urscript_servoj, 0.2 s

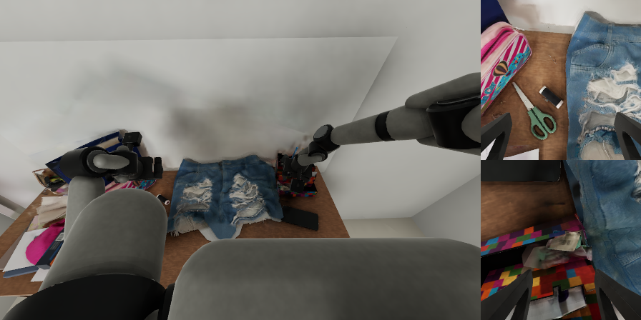R joints -72 25 -103 -63 -31 -29 -28, 489 -148 110, 7 9 -99, 27 96 11, 53. L joints 17 31 41 -140 64 90 20, 433 375 236, 58 8 -81, 13 -99 -1, 89. Torso joints 704. Base. Camera 62 60 674, 69 0 -72, 0 -100 -1
servoj([-1.2558, 0.4426, -1.7911, -1.0909, -0.5409, -0.4990, -0.4894]) # right
rq_move(104) # right
servoj([0.2957, 0.5474, 0.7137, -2.4377, 1.1190, 1.5627, 0.3410]) # left
rq_move(3) # left
set_torso([0.704])
set_base([0.000, 0.000, 0.0000])

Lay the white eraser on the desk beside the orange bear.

servoj([-1.2044, 0.4327, -1.7371, -1.0558, -0.5996, -0.5197, -0.4865]) # right
set_base([0.000, 0.000, 0.0005])
